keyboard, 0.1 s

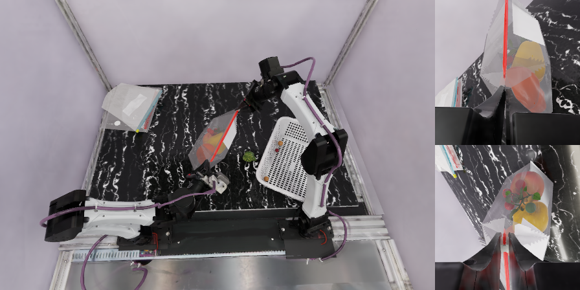R 84 723 595, -53 78 32, 71 62 -34, 7. L -36 740 368, 44 0 90, 71 61 -35, 2. Camera 954, 0 86 51, 100 0 0

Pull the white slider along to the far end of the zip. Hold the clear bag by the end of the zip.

R> x7 L> x2
